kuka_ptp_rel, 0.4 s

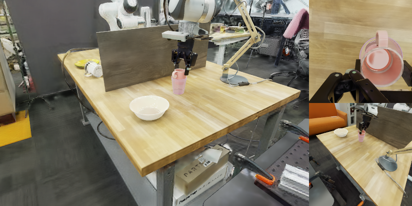R joints -4 39 -4 -96 17 129 67, 662 -59 106, -4 19 -98, 100 5 -3, 63. Camera 13 547 421, 72 -50 -48, -58 -82 -2

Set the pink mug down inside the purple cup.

PTP_REL {A1 -0.17, A2 -0.08, A3 0.22, A4 -0.03, A5 -0.26, A6 0.04, A7 0.19}
GRIP(23.5)
